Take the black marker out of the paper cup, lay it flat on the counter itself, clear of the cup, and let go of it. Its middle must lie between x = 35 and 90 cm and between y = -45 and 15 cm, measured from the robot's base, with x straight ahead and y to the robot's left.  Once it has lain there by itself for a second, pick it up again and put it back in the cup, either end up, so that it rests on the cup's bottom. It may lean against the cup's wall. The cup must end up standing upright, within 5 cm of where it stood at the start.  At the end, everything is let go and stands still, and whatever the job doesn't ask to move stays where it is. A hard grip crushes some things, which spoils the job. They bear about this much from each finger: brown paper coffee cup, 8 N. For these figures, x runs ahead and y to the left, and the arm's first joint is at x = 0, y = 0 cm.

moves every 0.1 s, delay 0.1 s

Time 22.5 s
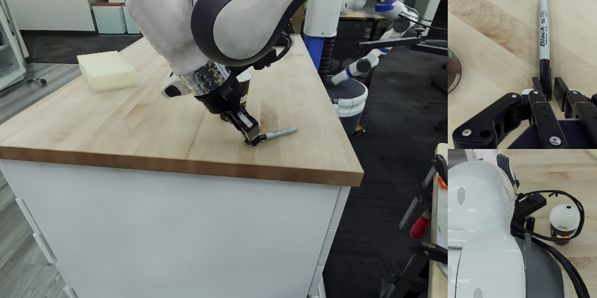C534 R514580376549584524544500410017e584461348

R499501500500500500487
R499501500500501500487
R499501500500501500487
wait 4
R499481500
R500461500499500501490
R500438499498500503490
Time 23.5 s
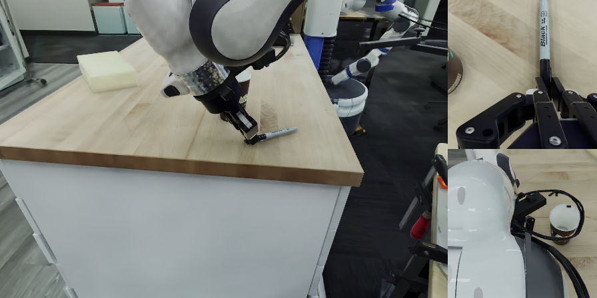C534 R513579376549584524543501410013e585461348

R502419498496499506490
R502409499493499509490
R505430497493499508490
R505432499492499510490
R497442506490499514490
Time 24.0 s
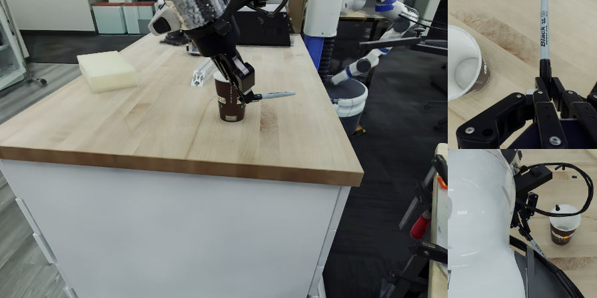C534 R510552378541589522543503410013e594452348

R489444512487498519490
R481453519486498523490
R474462524485498525490
R481476518489498519490
R479482518489498520490
